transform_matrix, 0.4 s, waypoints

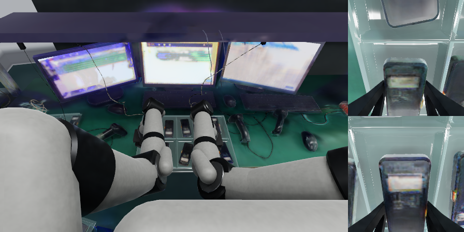R 487 -89 36, -2 -2 -100, 2 -100 2, 45. L 513 177 27, 0 1 -100, 0 -100 -1, 46. Base. Camera 63 61 695, 70 0 -72, 0 -100 0
right matrix: 1.000 0.024 -0.018 0.487 0.023 -1.000 -0.019 -0.089 -0.019 0.019 -1.000 0.036; gripper: 0.045
left matrix: 1.000 -0.002 0.005 0.513 -0.002 -1.000 0.008 0.177 0.005 -0.008 -1.000 0.027; gripper: 0.046
base: 0.000 0.000 0.000

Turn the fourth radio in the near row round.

right matrix: 1.000 0.019 -0.007 0.489 0.019 -1.000 -0.004 -0.085 -0.007 0.004 -1.000 0.024; gripper: 0.000
left matrix: 1.000 0.006 -0.001 0.511 0.006 -1.000 0.015 0.181 -0.001 -0.015 -1.000 0.020; gripper: 0.000
